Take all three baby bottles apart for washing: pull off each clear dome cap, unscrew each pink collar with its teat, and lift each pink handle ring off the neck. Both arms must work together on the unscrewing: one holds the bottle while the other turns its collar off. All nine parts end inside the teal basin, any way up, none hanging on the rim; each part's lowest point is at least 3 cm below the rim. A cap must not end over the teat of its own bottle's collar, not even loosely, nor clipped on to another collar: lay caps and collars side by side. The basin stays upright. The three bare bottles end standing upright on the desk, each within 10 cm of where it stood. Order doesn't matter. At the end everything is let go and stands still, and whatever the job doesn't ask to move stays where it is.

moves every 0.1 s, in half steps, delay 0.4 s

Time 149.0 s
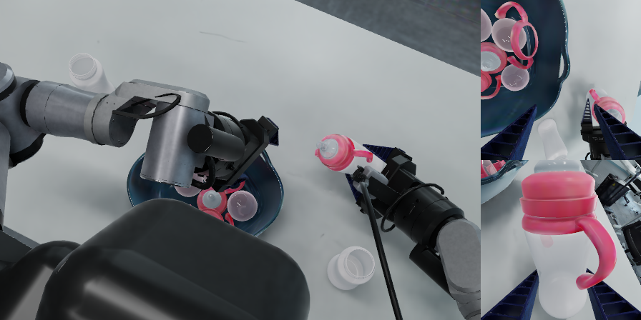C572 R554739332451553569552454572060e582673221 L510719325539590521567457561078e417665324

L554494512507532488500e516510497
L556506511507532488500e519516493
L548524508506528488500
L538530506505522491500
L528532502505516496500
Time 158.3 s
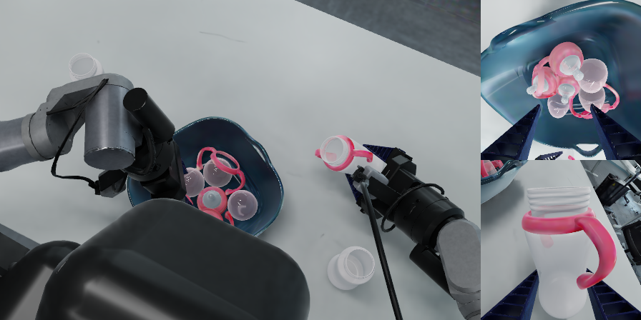C572 R555739332451553569552454572060e582673221 L477733314524597490481514597069e395677307

L565458520506502490500
L565458520506502488500
L565462520506502488500e538484524
L562464519506502488500e537484522
L563468516505502487500
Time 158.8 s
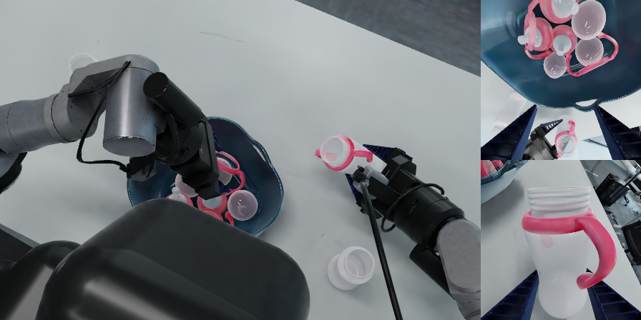C572 R555739332451553569552454572060e582673221 L494721320534594496483510598079e405675315

L567472514505500487500
L567480514505500487500
L570484513504500485500
L570498511503500483500
L571510508503500483500
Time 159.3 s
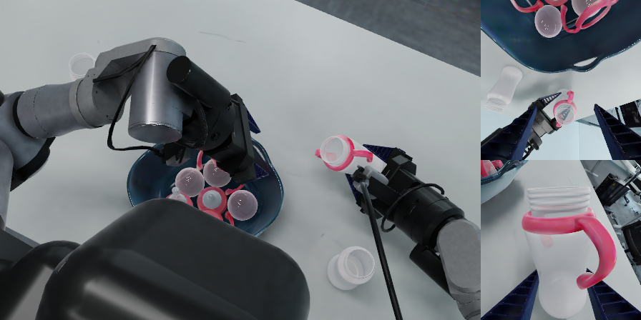C572 R555739332451553569552454572060e582673221 L510712325544590500485507599079e416673319

L563528505501500484500
L559538503500500487500
L531528500499500494500
L524526499499500494500
L529530501501500493500
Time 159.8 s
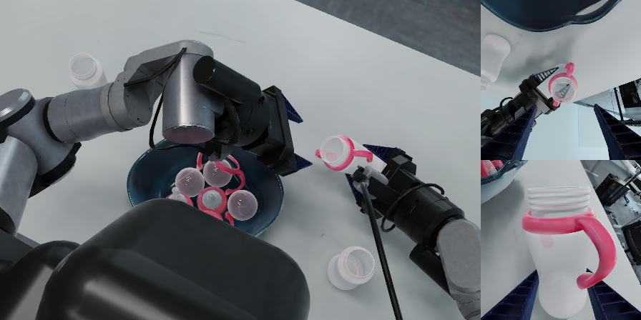C572 R555739332451553569552454572060e582673221 L529710328558581503486506599079e424676318

L528536498500500496500
L518522500
L513520500
L513518500e514512489
L513516498e514510489
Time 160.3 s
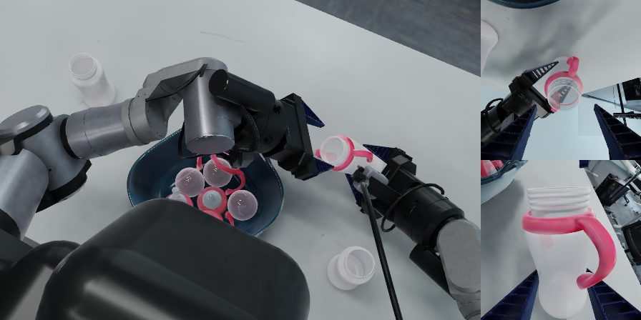C572 R555739332451553569552454572060e582673221 L538717329565576504486507599079e428681314

L509514500
L509510500
L508508498
L509508500
L509508500
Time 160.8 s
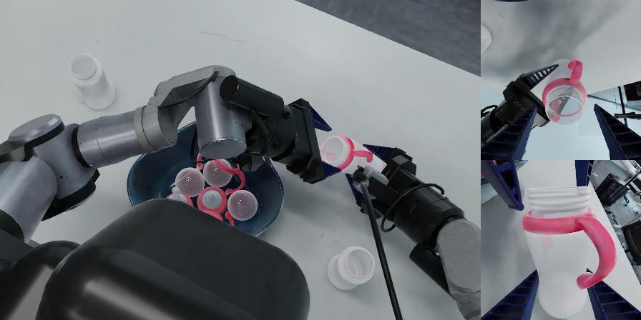C572 R555739332451553569552454572060e582673221 L542722329565576504486507599079e431683311

L506506499
L505504497500502500460
L504502498500502500460
L504502498500500500460
L502500499502500499460
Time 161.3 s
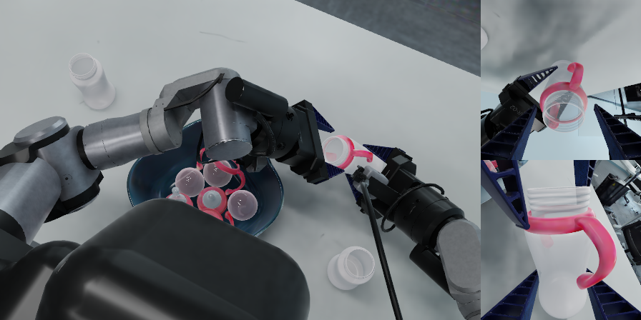C572 R555739332451553569552454572060e582673221 L544724329565576504486507599079e432684311

L502500499502500499460
L502500499500500500460
hold
hold
hold
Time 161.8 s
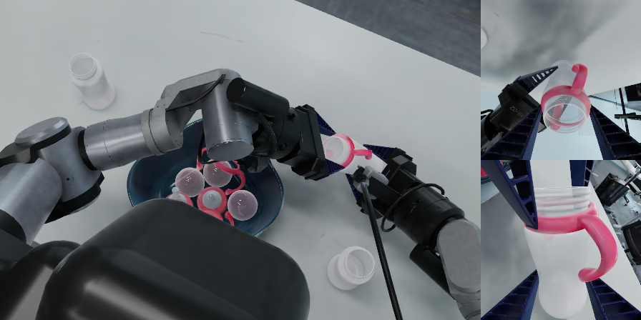C572 R555739332451553569552454572060e582673221 L544724329565576504486507599063e433684311

hold
L493492499
L484482499
L480476501
L482476500
L481476498
L481476498
L482476500498500496490
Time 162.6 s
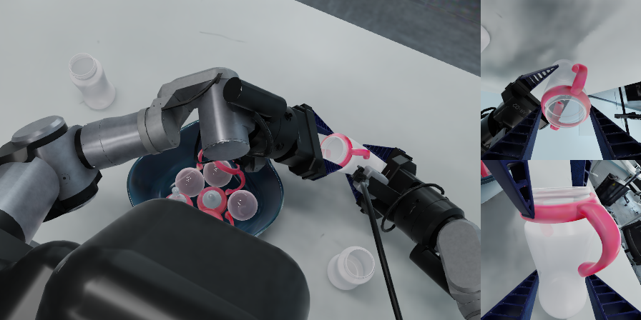C572 R555739332451553569552454572060e582673221 L542722329565576504486507599063e431683311

L482476500
L479478499
L481476498499502498490
L479476499
L483480502499500498490
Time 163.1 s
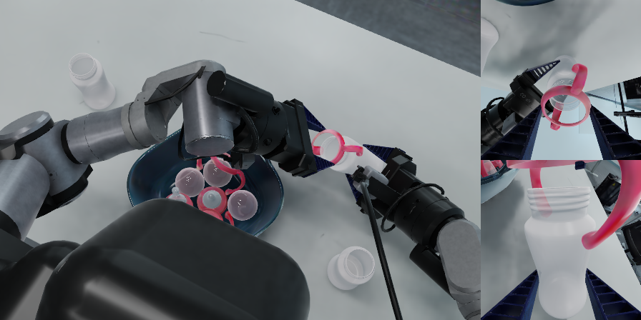C572 R555739332451553569552454572060e582673221 L538716328566575503486508599063e427682313

L481482498496500497490
L476484496495502498490
L474484497
L476482496496502500490
L475482494
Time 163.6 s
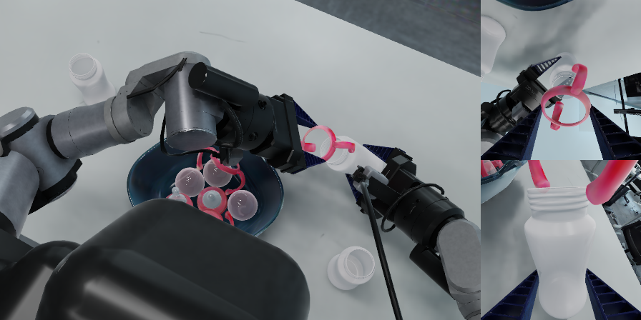C572 R555739332451553569552454572060e582673221 L533711328567574502487509599063e423681314

L475482499496502500490
L486490498
R510498502502504504490 L484498499499500503490e496504495
R520498504504508509490 L474502492498500505490e491504495
R527500500505510511490 L472502492499500507490
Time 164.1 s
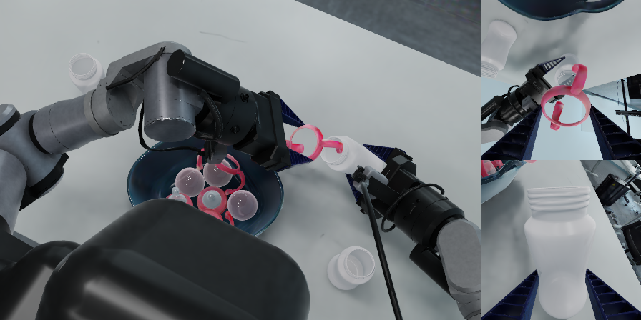C572 R555739332451553569552454572060e582674221 L527707326567574497489513599063e418680314

R527502500503510512490 L472502493499500507490
R527500500503510512490 L472502493498502505490
R525500501505510511490 L472508493499502507490
R522502500504510509490 L472512493500500509490
R520504499502510508490 L474512492498500510490
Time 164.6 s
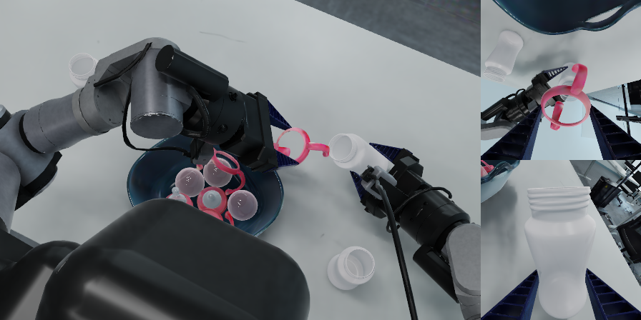C572 R558738333451548573558455568060e580676220 L521707325564577496489514598063e415679314

R520502499502510508490 L474514492498502510490
R520502499503510510490 L476514492500502509490
R525502501503512512490 L476516492500500509490
R529502501503514512490 L476518492501500511490
R531502500504514513490 L477520493501502511490
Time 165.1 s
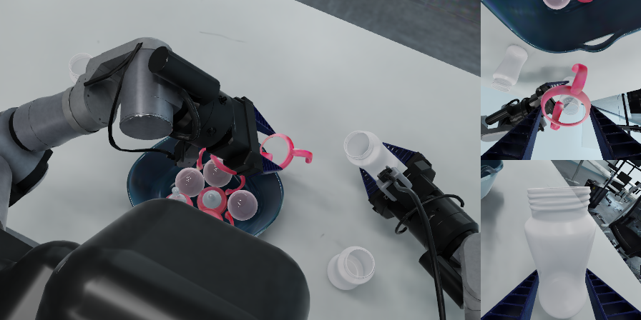C572 R563738334454541579567458561060e577680218 L515709323558582494489515598063e412678315

R521502499503510507490 L487512495499502507490
R524504499502512508490 L485512496499500507490
R528502502503514512490 L481516493500500509490
R531504500504516513490 L479520493501502511490
R520504499502510508490 L485514496502500508490
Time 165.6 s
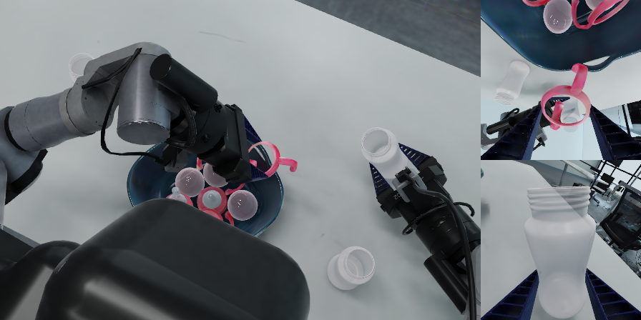C572 R569738334458533585577464552060e574683218 L509713321550586494488514598063e411677315

R520504499502512508490 L486514498500500509490
R527504500504516513490 L485518496501502511490
R531508500503520516490 L482522495500500513490
R521506499502512508490 L488514497500500509490
R517506498502512508490 L489514496500502509490
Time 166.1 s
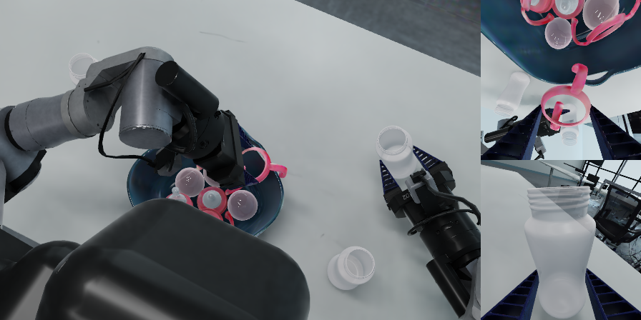C572 R574737335465527590585470542060e571686218 L505717320544590494487513598063e411677315

R522506500503516512490 L487520495502502513490
R521510499501514511490 L489520496502500513490
R523510498501516511490 L489520496500500513490e510484515
R522510500502520514490 L489522496500500513490e510480517
R520512499502518514490 L490520498502502513490
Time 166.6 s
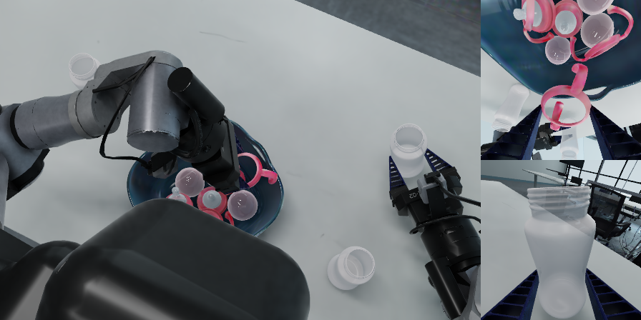C572 R579738336474521594593478530060e567688218 L501722319534594494487512598063e412676316

R517512498502516513490 L493518499501502511490
R516514497501518511490 L497518499501500511490
R512514497501516511490 L497518499501500511490
R511510499503514510490 L497516499500500509490e514480515
R510506497501510506490 L498510501501500506490e506476517
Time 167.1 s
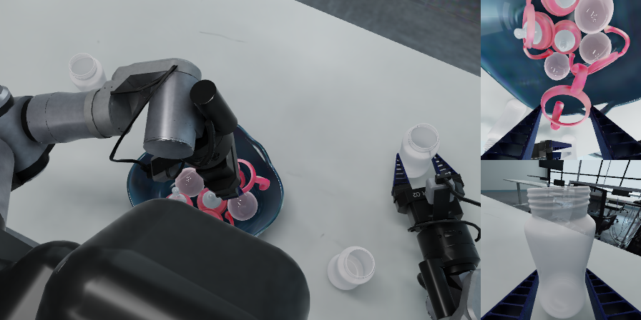C572 R584740336486516598598488516060e563692218 L498728318523597494486509599063e416673319

R507510497500508504490 L498508501
R505512497501508506490 L499510498499500503490
R504514498501510506490 L500512500
R505512497500510504490 L500510500502500504490
R503512496500508504490 L500508500e506486508
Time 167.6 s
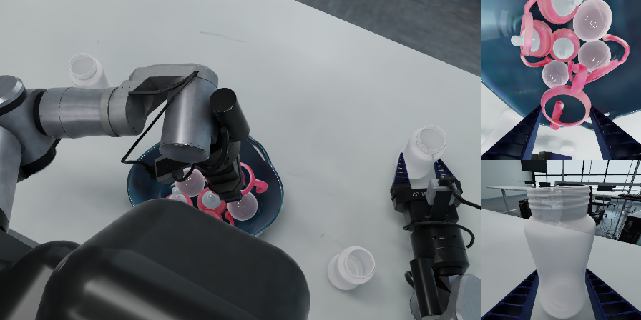C572 R587742337497514599600496504060e558694218 L498731318516599495485508599063e420671321

R504510498500506504490 L499508498e504484509
R505508496500504504490 L498506501499500503490
R505506496 L500506500
R504506498 L502508499
R502506499 L501510497
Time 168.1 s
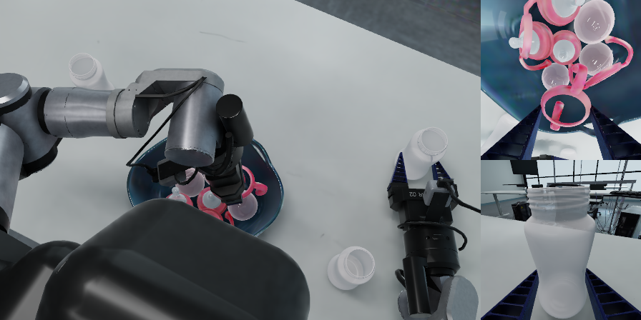C572 R587744337503513599600501497060e555696218 L498734318513599495485507599063e421670322

R502504499 L501510497
R500504500 L500510500
R502506499 L500510500
R502504499 L499508498
L501504497
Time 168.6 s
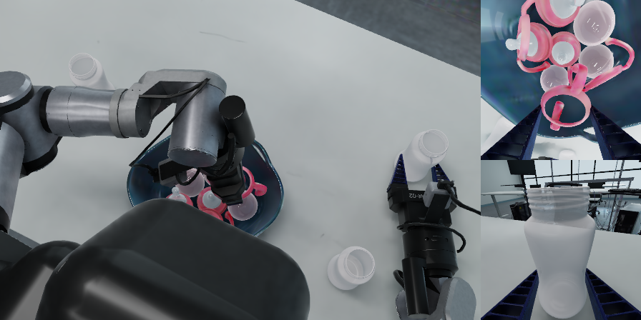C572 R587746336504513599600502496060e554696219 L498736318512599495485507599063e421670322

hold
R502500499500502500530 L500500500500502500514
R502500499500502500530 L500500500500502500513
R501500497500500500525 L500500500500500500510
R501502497499500498506
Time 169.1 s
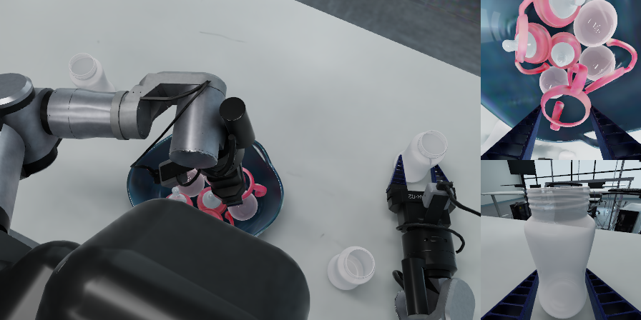C572 R587747336504513599600502496060e554696220 L498737318512599495485507599063e421670322

hold
hold
hold
hold
R499500489 L500486500
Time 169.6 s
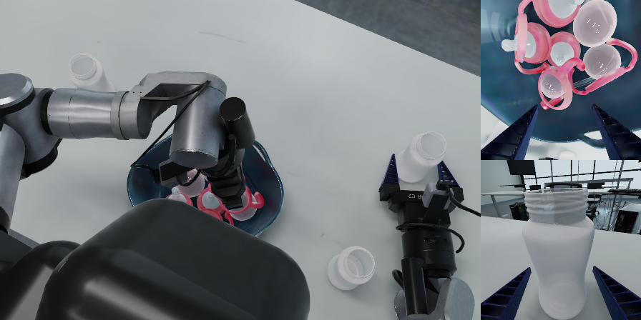C572 R587746336504513599600502496089e553697219 L498737318512599495485507599074e421670322

R499498480 L500474500499500498500
R500498478 L499470503500500496500
R499496479 L497470504
R499498479 L496470502498500496500
R498500486 L499480503
R498496487 L499480503
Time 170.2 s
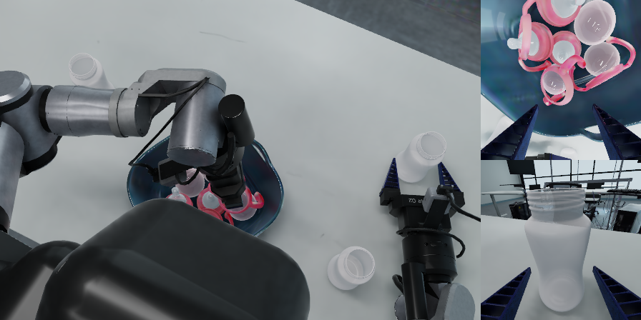C572 R587746334504513599600501495089e553697217 L498734318513599494486508599074e421669322

R499494485 L500474500e500476513
R498494483 L501468502e501470515
R498494483 L499470503
R498494483 L498472501
R498494483 L499472503
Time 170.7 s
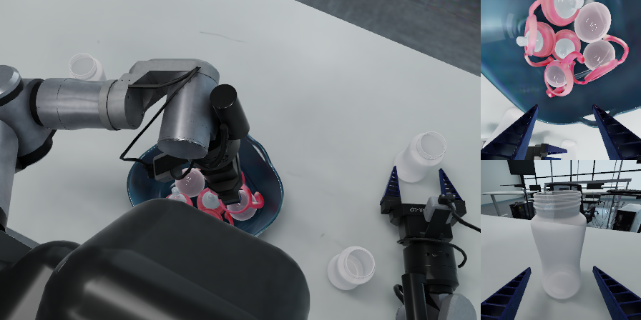C572 R587745329504513599600501495089e553697212 L497728318515599493486509599074e419667323

R497494484 L499474503
R498496486 L499476503e496472511
R497498490501498502500 L499482503e494472512
R500492491 L499488503
R502488490 L500492500
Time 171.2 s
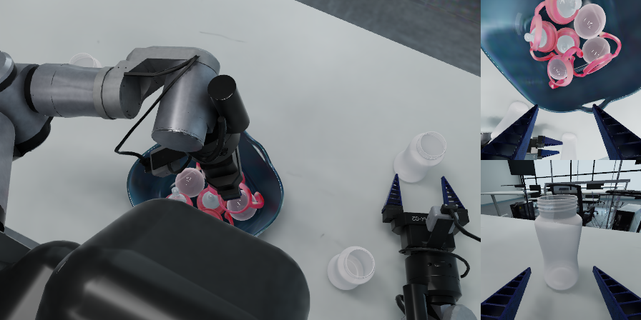C572 R587744325504513599600501495089e553696206 L497721318515599493486509599074e420662326

R499488489 L498494501
R497490490 L498494501
R498492492 L498494501501498502500e503480507
R499492494 L498494501e503478507
R497494493 L499496503
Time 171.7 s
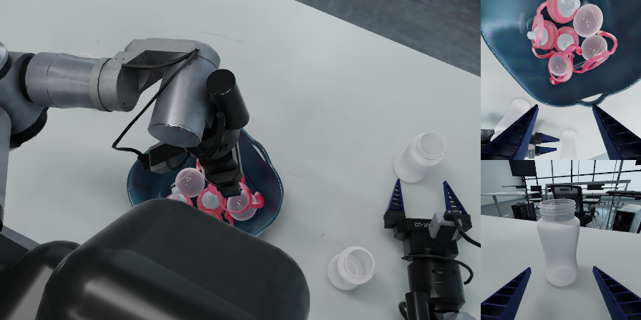C572 R587742322504513599600502496089e553696203 L497718318515599493486509599074e420657328

R498494492 L500496500
R499494494 L500496500501500502500
R499494494 L498496501
R497494495 L499496498
R497494495 Le503484505
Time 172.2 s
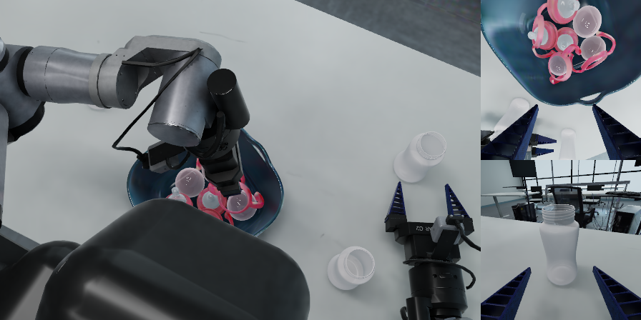C572 R587740320504513599600502496089e553695200 L497716318514599494485508599074e420655329

R499492494 L500496500501500502500e503482505
R499494494 L499496503
R499494494 L498496501
R498496496
R498498496
